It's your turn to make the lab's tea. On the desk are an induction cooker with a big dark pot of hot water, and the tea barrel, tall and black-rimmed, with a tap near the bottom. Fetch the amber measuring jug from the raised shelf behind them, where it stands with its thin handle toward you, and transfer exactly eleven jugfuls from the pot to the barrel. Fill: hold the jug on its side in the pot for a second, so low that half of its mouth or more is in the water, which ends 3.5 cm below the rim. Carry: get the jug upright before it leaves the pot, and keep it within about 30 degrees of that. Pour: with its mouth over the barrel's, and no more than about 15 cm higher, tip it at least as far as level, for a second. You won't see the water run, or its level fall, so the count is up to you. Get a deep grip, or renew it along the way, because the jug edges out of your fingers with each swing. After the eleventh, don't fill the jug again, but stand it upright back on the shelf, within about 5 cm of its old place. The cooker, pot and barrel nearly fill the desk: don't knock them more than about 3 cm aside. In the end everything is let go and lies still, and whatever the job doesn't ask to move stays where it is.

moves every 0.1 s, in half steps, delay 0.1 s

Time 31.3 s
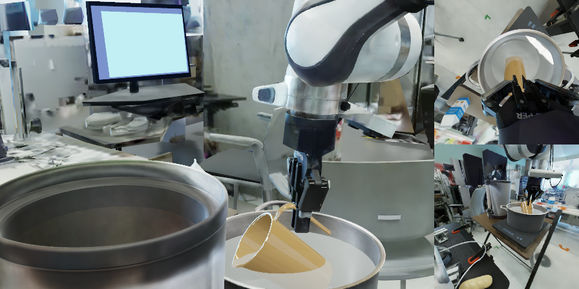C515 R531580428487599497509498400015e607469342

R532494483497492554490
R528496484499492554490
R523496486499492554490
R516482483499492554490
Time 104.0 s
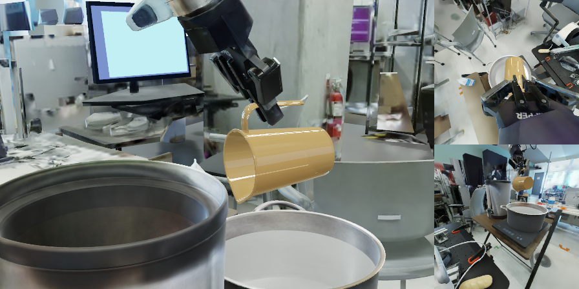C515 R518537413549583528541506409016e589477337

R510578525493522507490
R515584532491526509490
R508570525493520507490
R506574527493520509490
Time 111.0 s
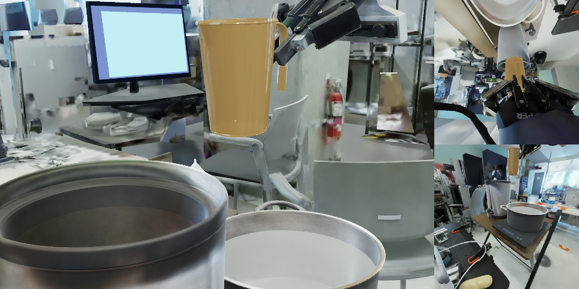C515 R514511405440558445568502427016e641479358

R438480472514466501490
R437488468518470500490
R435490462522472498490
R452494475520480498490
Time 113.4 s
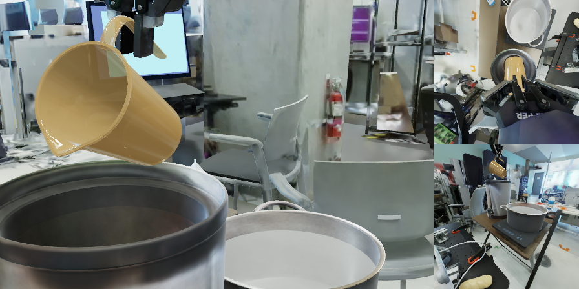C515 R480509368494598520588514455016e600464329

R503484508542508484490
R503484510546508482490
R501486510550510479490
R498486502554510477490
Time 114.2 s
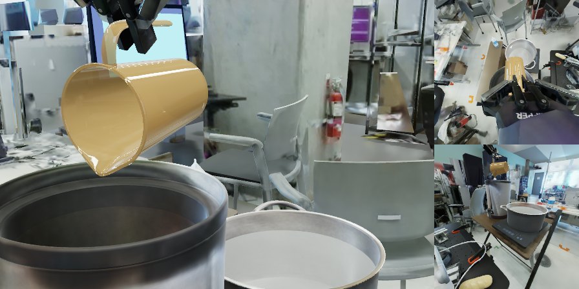C515 R482507365519577561588514455016e588466318

R492496517510502499490
R494492520506502501490
R495492516
R493494511
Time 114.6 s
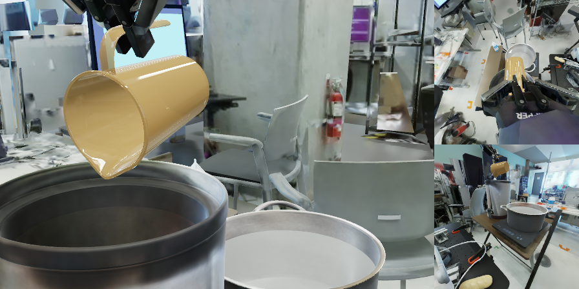C515 R482507366520575563588515454016e586468317

R493498507
R494502503
R496502502
hold
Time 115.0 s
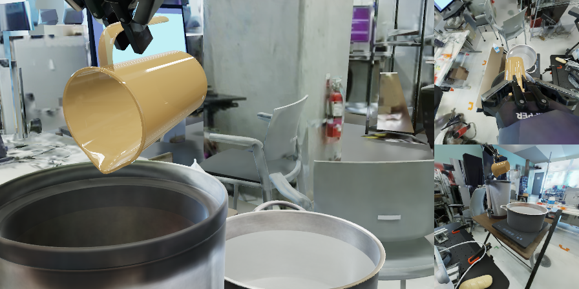C515 R481507367520574564588515454016e585468317

hold
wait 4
R518492524498508500490
R536486547496518502490
R548482567494526503490
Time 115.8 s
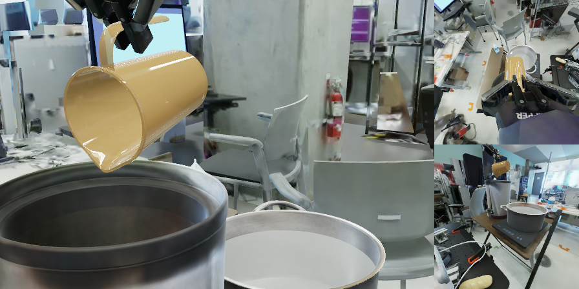C515 R482506370522574564586516452016e585469318

R538488550492522503490
R542498550489522505490
R546504550487524505490
R553506559487528505490
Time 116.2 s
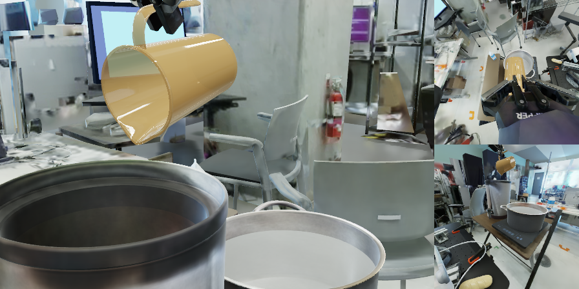C515 R489503380529574560580516442016e585470320

R540508544487522505490
R542514546487520507490
R546518546489520507490
R555520555489522507490
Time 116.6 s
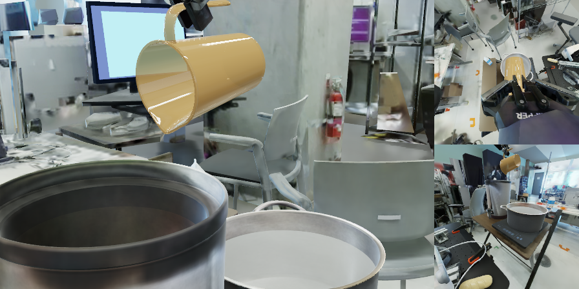C515 R496503389534577555573515433016e585470323

R544516542491518505490
R546520544491520505490
R546524544489522507490
R554532551489526507490
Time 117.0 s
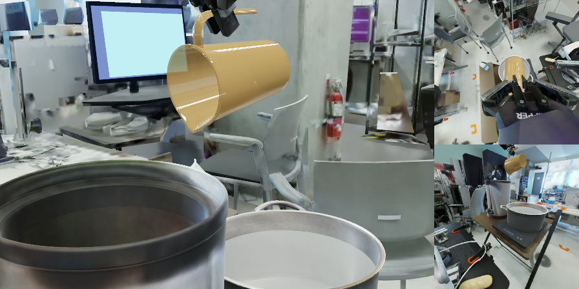C515 R503505398539578549566514426016e587471326

R541528538489520507490
R533546531489520505490
R526566524489522507490
R524582524489524507490
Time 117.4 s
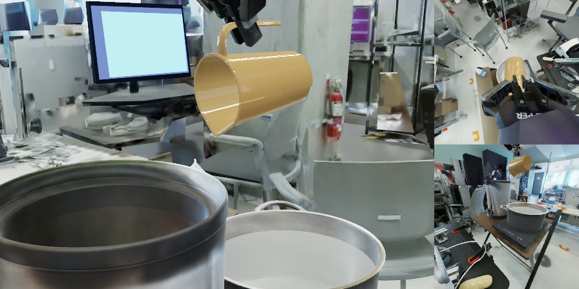C515 R510510405543580543558512420016e588472330

R516568518489518505490
R514574517491516505490
R511580515491516507490
R511590515491518509490
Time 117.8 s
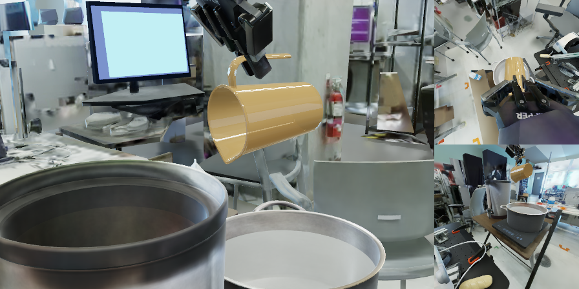C515 R513521408546581536551509414016e587475333

R511572511493514507490
R515576513493516507490
R519580516493516507490
R520590518491520507490
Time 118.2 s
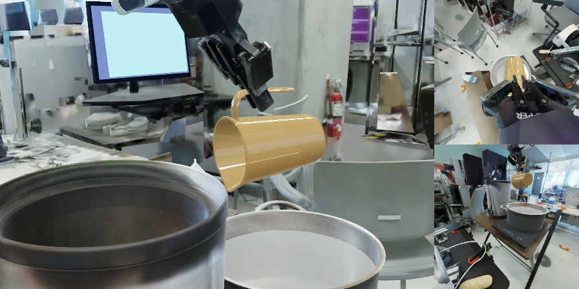C515 R514531411548582531544508411016e587478337

R517572514493516507490
R522572520493518507490
R528572525491520507490
R533578531491522507490
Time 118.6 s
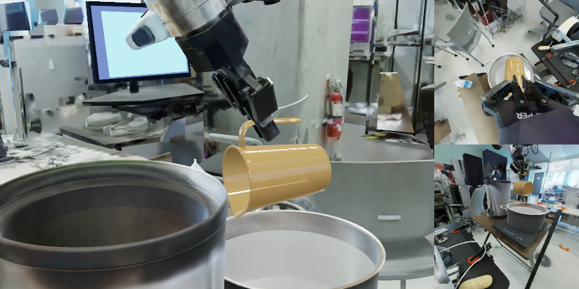C515 R518542415550583525536506407016e587481340

R526562524491518507490
R524568524491520509490
R520572524491522511490
R521580530491524511490
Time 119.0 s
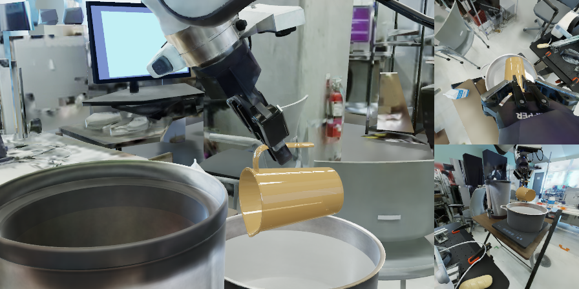C515 R523551420552584518528503404016e587485344

R514562523493518509490
R508570519493518509490
R503578512493518511490
R501586510493518511490
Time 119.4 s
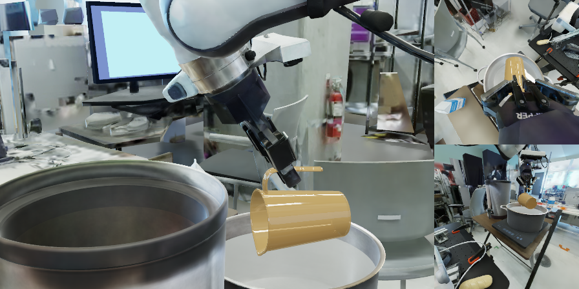C515 R526561424552584512521501402016e587490348

R501572510493516509490
R501564508493514509490
R497556506495512510490
R496550504495512510490
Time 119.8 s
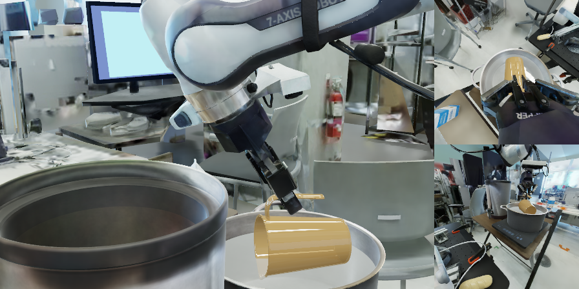C515 R528572425553585509516500401016e587494350

R496544502495510510490
R496538500495510510490
R494532499497508510490
R496528500497508510490
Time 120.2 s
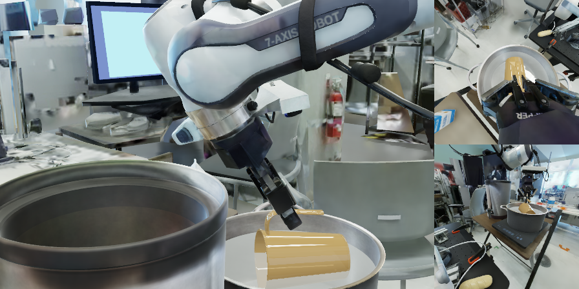C515 R528577426552585507514500401016e586496351

R496526500497508510490
R498526498495508510490
R498528498495508508490
R498522498495508508490
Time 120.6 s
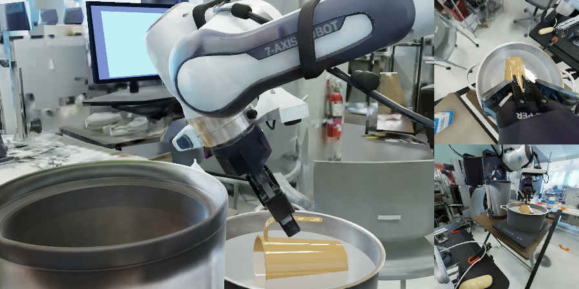C515 R528580426552585506513500401016e586497352

R496516498497508508490
R496510498497506508490
R494508497497506508490
R496506498497506508490
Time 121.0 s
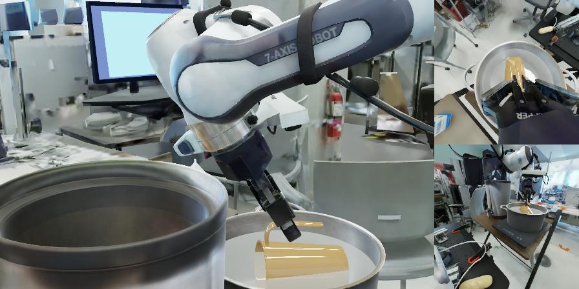C515 R528581426552585506512499401016e586498352

R496506498497506508490
R498506500497504508490
R500504500497504506490
hold
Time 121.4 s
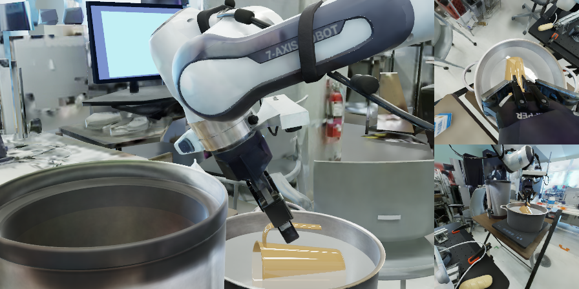C515 R527582426549587504510499401016e587498352

R502500496
R501498494
R499498494
R501498494
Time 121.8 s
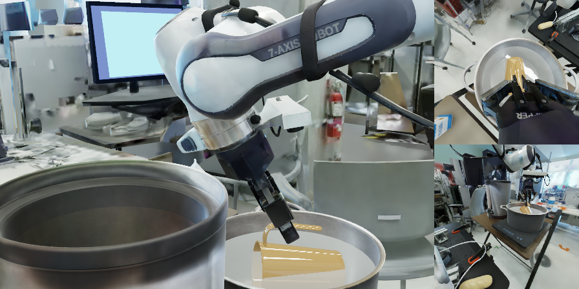C515 R527582426548587503509498400016e587498353

R502498496
R502498498
R504498498
R504496500
R504496500
R502496500
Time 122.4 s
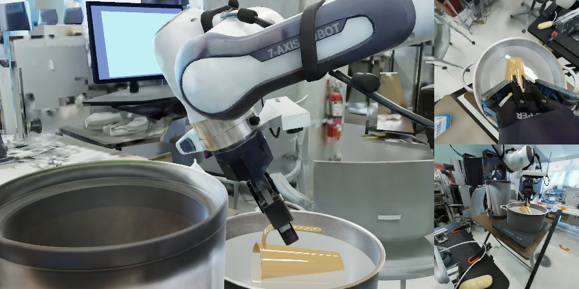C515 R527582426548587503509498400016e587498353

R502496500
hold
hold
hold
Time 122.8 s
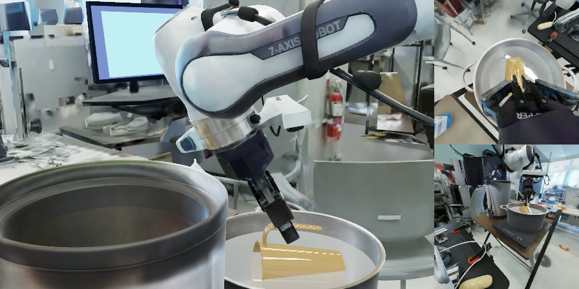C515 R527582426549587503509498400016e588497353

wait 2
R506494501499498516490
R514486501497498532490
R526478498496498546490
R541470494493500552490
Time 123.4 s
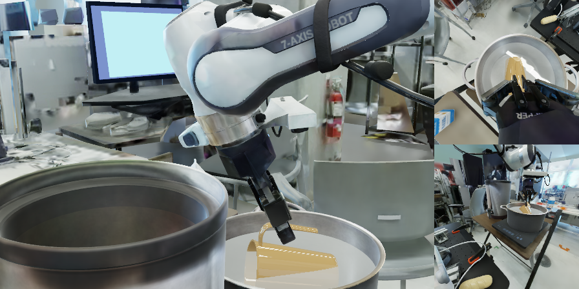C515 R526582427536593503510499401016e595491353

R547472488493498552490
R546478482493494552490
R540486480495492550490
R536490479495492552490
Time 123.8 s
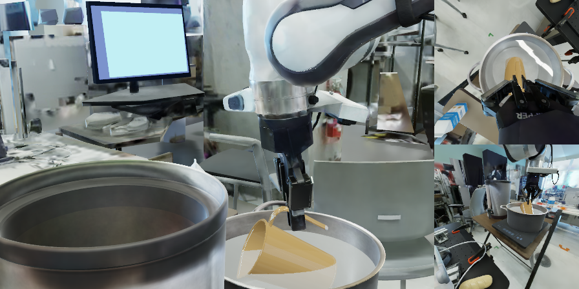C515 R531578428508600499508499400016e612477353

R532492483497490552490
R527494488497490554490
R525496494497492554490
R518496498497492554490
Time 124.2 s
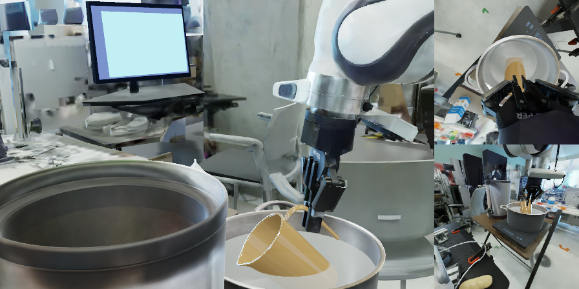C515 R535579426480598496509498400016e626470350

R512496499499492556490
R506496503499492556490
R496482500499492558490
R486470501498492562490
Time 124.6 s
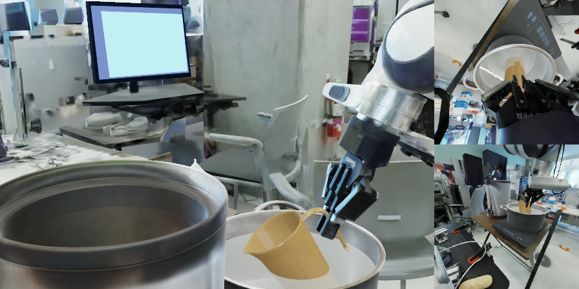C515 R540580424456590493510497401016e639469349

R470430495500492564490
R461396490500492566490
R451362487500490560490
R445342485501488552490
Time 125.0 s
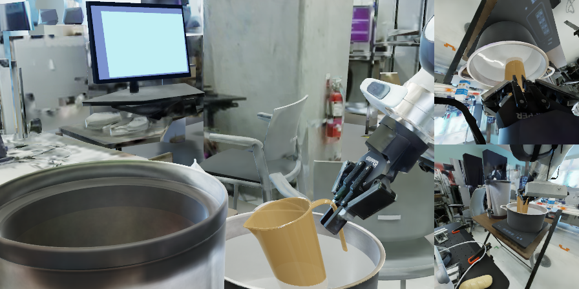C515 R538571418435575490512497401016e653472349

R443332491500474542490
R443328491501462536490
R442326499499450530490
R458364516500462526490
